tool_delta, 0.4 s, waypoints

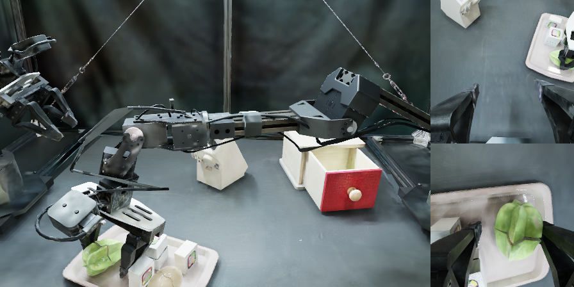R -172 394 437, -27 95 -15, -87 -18 46, 59. L -285 235 619, 76 65 1, 2 -1 -100, 69. Camera 416, 0 40 92, 100 0 0

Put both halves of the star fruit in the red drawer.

R502502497499501500501 L500500500
